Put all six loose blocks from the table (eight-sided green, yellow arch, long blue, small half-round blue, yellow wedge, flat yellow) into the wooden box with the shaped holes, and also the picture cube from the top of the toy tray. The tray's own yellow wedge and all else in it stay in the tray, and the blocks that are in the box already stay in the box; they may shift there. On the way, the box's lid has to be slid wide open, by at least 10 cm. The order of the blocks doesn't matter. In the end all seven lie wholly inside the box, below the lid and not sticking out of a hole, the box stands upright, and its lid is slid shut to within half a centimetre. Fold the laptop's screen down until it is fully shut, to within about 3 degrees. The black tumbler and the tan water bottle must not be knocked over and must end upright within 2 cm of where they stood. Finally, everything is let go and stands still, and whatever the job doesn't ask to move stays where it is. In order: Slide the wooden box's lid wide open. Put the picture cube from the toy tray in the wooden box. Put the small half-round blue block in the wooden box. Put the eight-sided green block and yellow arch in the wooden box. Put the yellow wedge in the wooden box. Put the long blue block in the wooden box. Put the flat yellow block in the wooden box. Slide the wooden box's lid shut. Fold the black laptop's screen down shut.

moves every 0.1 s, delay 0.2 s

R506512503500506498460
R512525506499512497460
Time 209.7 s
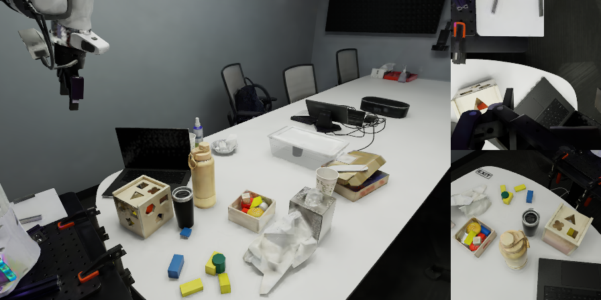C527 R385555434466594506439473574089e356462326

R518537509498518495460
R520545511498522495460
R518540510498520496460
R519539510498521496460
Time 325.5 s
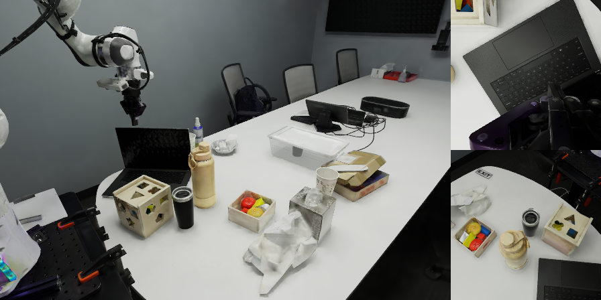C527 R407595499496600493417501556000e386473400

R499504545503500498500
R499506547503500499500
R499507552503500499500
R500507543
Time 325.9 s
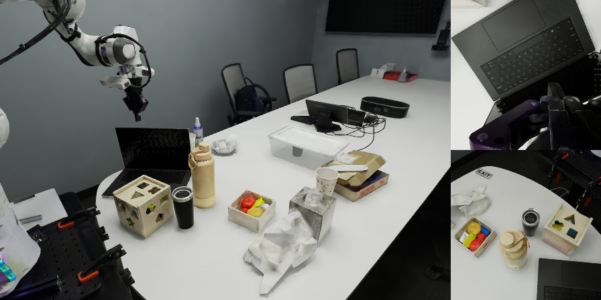C527 R407595510499600497417501556000e385478406

R500512544
R499516546
R499518551
R499516543
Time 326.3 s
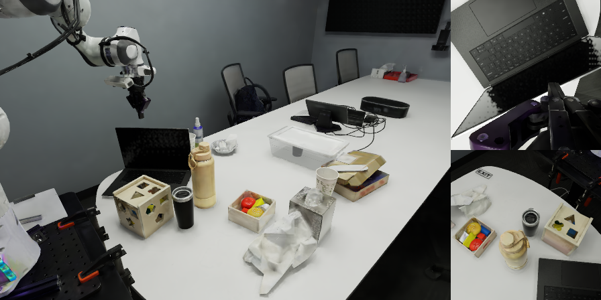C527 R407596522500600499417501556000e385485413

R499527535
R499537528
R498536522
R498538511
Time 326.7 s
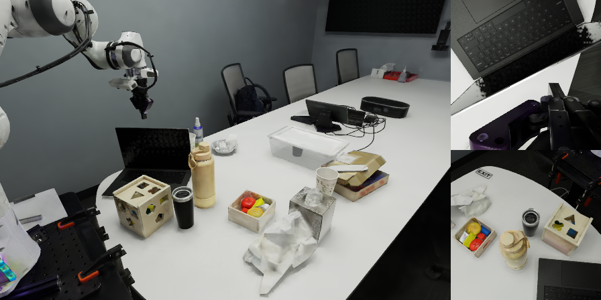C527 R407601531501600499417501556000e386496420

R497537502
R497527490
R496517480503500501500
R494510467503500501500
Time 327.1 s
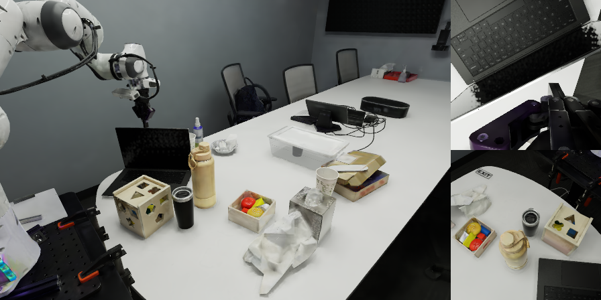C527 R407612533501600497417502556000e386502424

R493504457
R491504445
R489507437
R490508442
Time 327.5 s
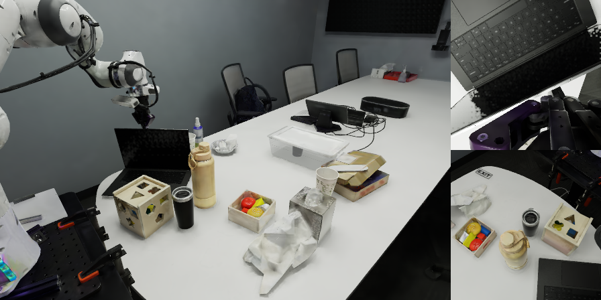C527 R406617528501600500417501556000e386499422

R490512441
R490516442
R491515449
R491519450
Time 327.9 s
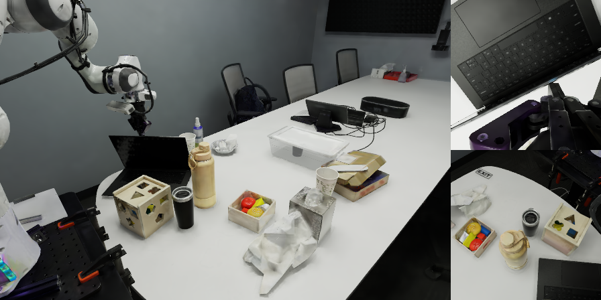C527 R405620515501600499418501557000e386491418

R491522451
R492520457
R493524459
R493527461
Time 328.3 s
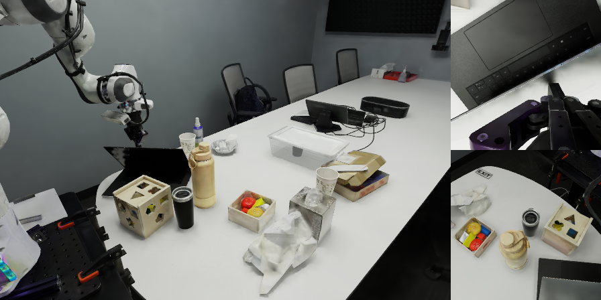C527 R404627504501600498418502557000e385488415

R494524466
R495528468
R496533471502498501500
R496532477502498501500
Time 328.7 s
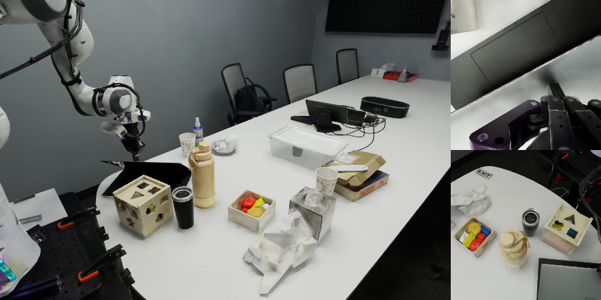C527 R403635494501600498418502557000e385487415

R497538479502498501500
R498539483503498501500
R498538486503498501500
R498535490503498502500
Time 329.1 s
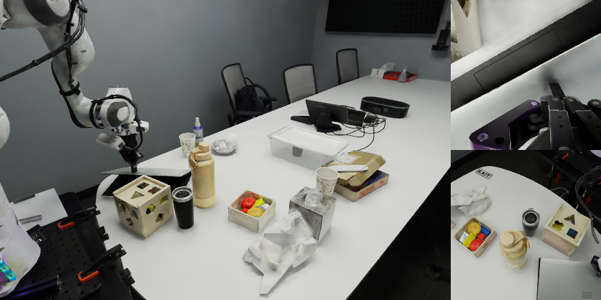C527 R402645486501600497418503557000e385490417

R499529494503498502500
R499524497503498502500
R499519500503498502500
R499516502503498502500
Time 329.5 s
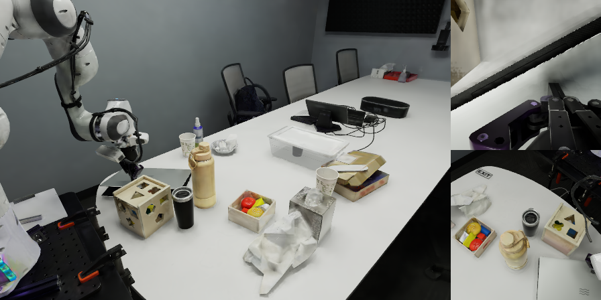C527 R401655482502600497418503557000e386496420

R499513504503498502500
R500510505503498502500
R500510505503498502500
R500510505504498502500
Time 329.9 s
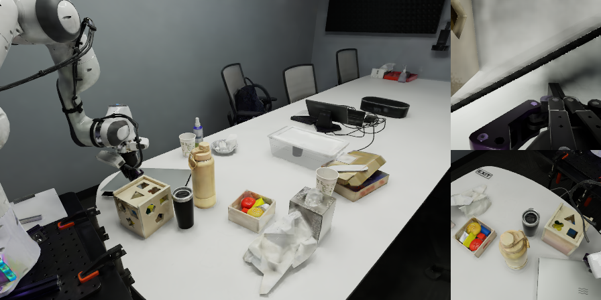C527 R401659481502600497418503557000e386499422

R500511505504499502500
R499510505503499502500
R499508505503498502500
R499505505503498502500
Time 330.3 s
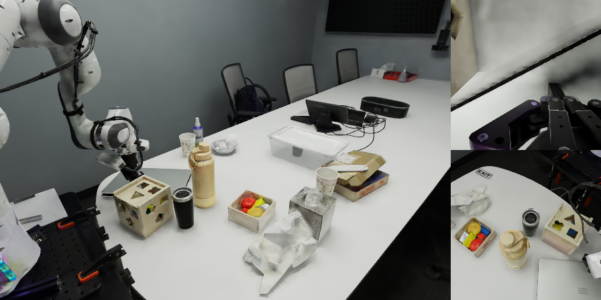C527 R401661481502600497418503557000e386500423

R499503505503499502500
R499502505503499502500
R499501505503499502500
R500502504503498502500
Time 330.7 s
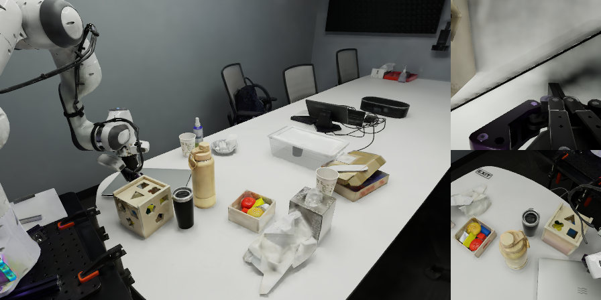C527 R401662481502600497418503557000e387502423

R501501502
hold
hold
hold
